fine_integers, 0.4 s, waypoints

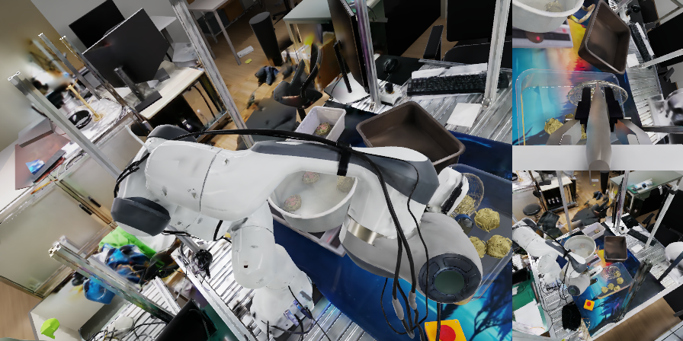R 281 -277 376, 63 50 -60, 76 -20 62, 12. Camera -93 -518 1006, 26 70 -66, 69 -62 -38
28117,-27748,37596,19376,19199,13503,1200

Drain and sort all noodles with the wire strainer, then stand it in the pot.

28372,-27557,37783,19320,19092,13625,0
